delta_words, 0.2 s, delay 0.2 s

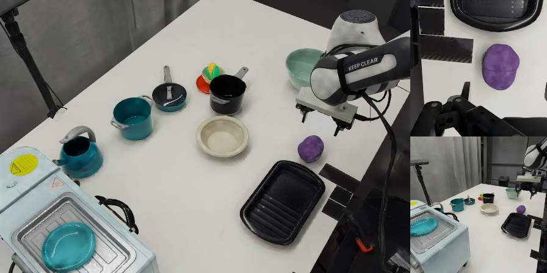R 310 811 687, 0 100 -2, -85 1 53, 86. Camera 947, 0 78 63, 100 0 0

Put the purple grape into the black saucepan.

R down 17 away 8 tipaway 1 open 1
